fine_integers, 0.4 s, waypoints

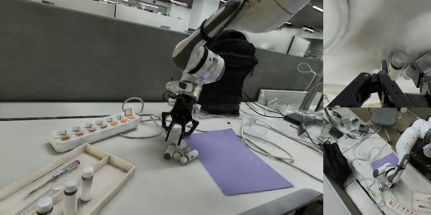R 538 -29 30, -41 40 -82, -70 -71 0, 40. Camera 75 327 366, 80 -49 -36, -45 -87 18
53847,-2879,2978,-25842,10632,8226,4049

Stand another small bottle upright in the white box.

53165,-1911,2226,-25862,10857,7887,4034
